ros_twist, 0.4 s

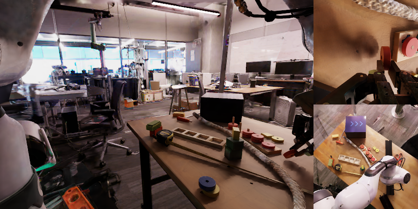R 618 -257 36, 25 48 -84, 38 75 54, 9. Camera 69 -308 265, 62 75 -22, 77 -64 -3

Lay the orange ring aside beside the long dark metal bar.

twist: {linear: {x: -0.003, y: 0.001, z: 0.001}, angular: {x: 0.00, y: 0.01, z: 0.00}}
gripper: {position: 0.020}
